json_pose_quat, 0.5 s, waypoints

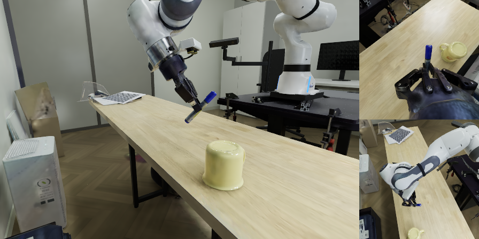R 653 36 142, -37 42 -83, 76 65 -1, 17. Camera 1060 501 266, -57 -78 -26, -81 59 0
{"arm": {"position": [0.653, 0.036, 0.142], "rotation": [0.266, -0.400, -0.869, -0.117], "gripper": 0.017}}

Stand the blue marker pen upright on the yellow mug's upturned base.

{"arm": {"position": [0.682, 0.111, 0.171], "rotation": [0.361, -0.549, -0.701, -0.277], "gripper": 0.000}}
